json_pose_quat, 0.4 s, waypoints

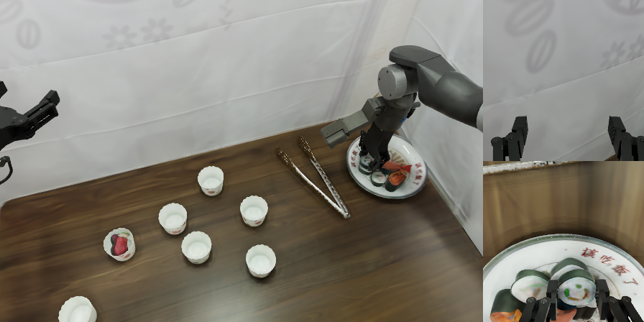R 497 -390 43, 0 -1 -100, 100 -6 0, 33. L 574 211 416, 82 -56 -14, -56 -83 0, 72. Camera 123 74 801, 52 -20 -83, -36 -93 0
{"right": {"position": [0.497, -0.390, 0.043], "rotation": [0.002, 0.729, 0.684, -0.002], "gripper": 0.033}, "left": {"position": [0.574, 0.211, 0.416], "rotation": [0.194, 0.722, -0.221, 0.627], "gripper": 0.072}}

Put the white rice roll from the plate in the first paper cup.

{"right": {"position": [0.496, -0.384, 0.085], "rotation": [0.002, 0.730, 0.683, 0.000], "gripper": 0.021}}
